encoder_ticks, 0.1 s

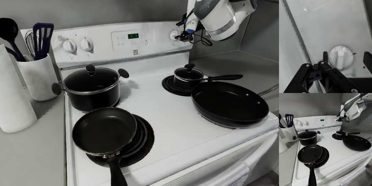R joints -30 33 43 -101 36 198 60, 839 7 241, 90 10 -43, 44 -38 81, 67. Camera 195 597 404, 73 -41 -54, -49 -87 -1
1706,2428,2542,896,2463,4306,2726,67

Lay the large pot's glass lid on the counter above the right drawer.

1716,2322,2511,797,2437,4238,2664,67
